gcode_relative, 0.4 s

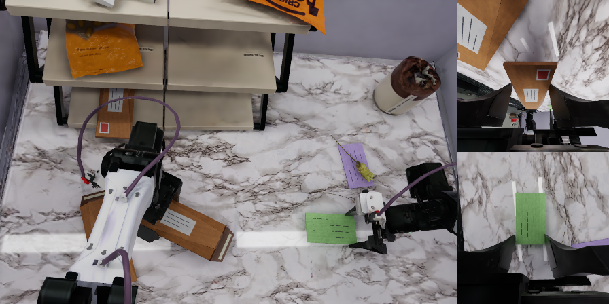R 271 -199 49, 0 73 -68, 100 -5 -5, 67. L 300 228 65, -3 -3 -100, 89 -45 -1, 80. Camera 144 210 858, 35 -15 -92, -3 -99 15

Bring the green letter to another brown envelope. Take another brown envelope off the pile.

T1 G91 G1 X3.1 Y2.2 Z-1.4 A-0.4 B0.3 C-0.1 S56.2
T2 G91 G1 X16.3 Y-82.5 Z-13.9 A1.1 B-1.1 C10.2 S67.6
